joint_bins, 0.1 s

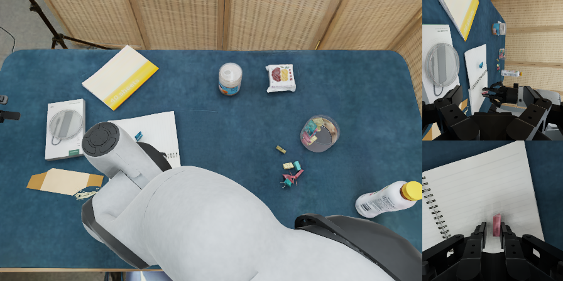R joints 38 32 9 -115 -9 146 102, 408 192 35, 0 -1 -100, -100 6 0, 19. L joints 39 65 16 -55 -64 58 2, 551 536 158, 7 -96 -26, 2 -26 97, 85. Camera 234 -14 824, 37 3 -93, 7 -100 -1

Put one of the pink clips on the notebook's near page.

128 128 128 128 128 128 128 98 128 128 128 128 128 128 128 254
